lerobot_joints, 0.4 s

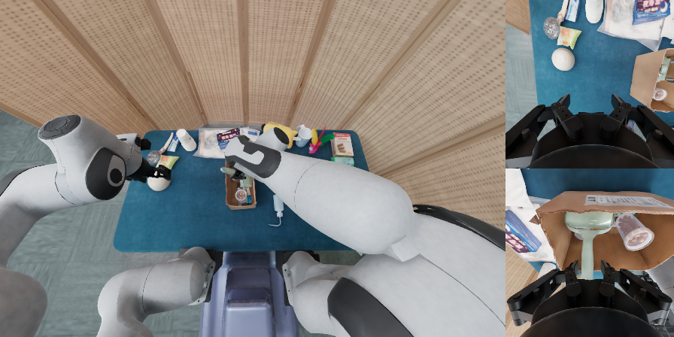R joints 16 6 16 -137 56 144 23, 414 93 172, -7 55 -83, -99 -14 0, 48. L joints 11 -37 9 -155 6 118 -39, 322 367 290, 0 0 -100, 15 -99 0, 85. Camera 154 -3 865, 37 1 -93, 4 -100 1
{"right_j1.pos": 16.3, "right_j2.pos": 5.6, "right_j3.pos": 15.9, "right_j4.pos": -137.2, "right_j5.pos": 55.9, "right_j6.pos": 144.1, "right_j7.pos": 23.0, "right_grip.pos": 56, "left_j1.pos": 10.9, "left_j2.pos": -37.3, "left_j3.pos": 8.5, "left_j4.pos": -154.6, "left_j5.pos": 5.9, "left_j6.pos": 117.6, "left_j7.pos": -38.8, "left_grip.pos": 100}

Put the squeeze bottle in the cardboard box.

{"right_j1.pos": 16.2, "right_j2.pos": 2.9, "right_j3.pos": 15.1, "right_j4.pos": -138.1, "right_j5.pos": 52.2, "right_j6.pos": 143.2, "right_j7.pos": 30.9, "right_grip.pos": 56, "left_j1.pos": 10.9, "left_j2.pos": -37.3, "left_j3.pos": 8.5, "left_j4.pos": -154.6, "left_j5.pos": 5.9, "left_j6.pos": 117.6, "left_j7.pos": -38.8, "left_grip.pos": 100}
